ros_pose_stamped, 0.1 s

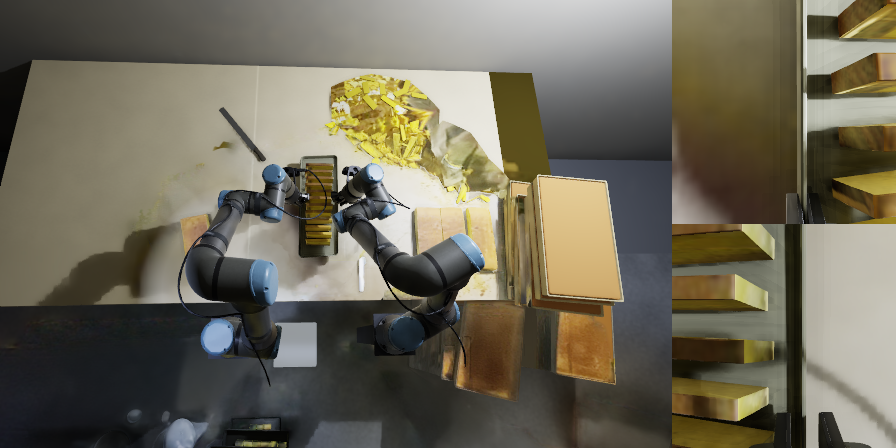R 529 -107 76, 0 31 -95, 0 -95 -31, 18. L 529 57 60, 1 -28 -96, -1 -96 28, 5. Camera -4 1 1566, 28 -6 -96, -2 -100 6
right_pose: {position: {x: 0.5292, y: -0.1069, z: 0.0759}, orientation: {x: -0.987, y: 0.001, z: 0.001, w: 0.158}}
right_gripper: {position: 0.0180}
left_pose: {position: {x: 0.5294, y: 0.0565, z: 0.0600}, orientation: {x: 0.990, y: -0.003, z: 0.004, w: 0.142}}
left_gripper: {position: 0.0050}

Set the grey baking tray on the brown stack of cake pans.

right_pose: {position: {x: 0.5283, y: -0.1056, z: 0.0710}, orientation: {x: -0.987, y: 0.000, z: 0.002, w: 0.158}}
right_gripper: {position: 0.0177}
left_pose: {position: {x: 0.5295, y: 0.0565, z: 0.0600}, orientation: {x: 0.990, y: -0.004, z: 0.004, w: 0.142}}
left_gripper: {position: 0.0002}
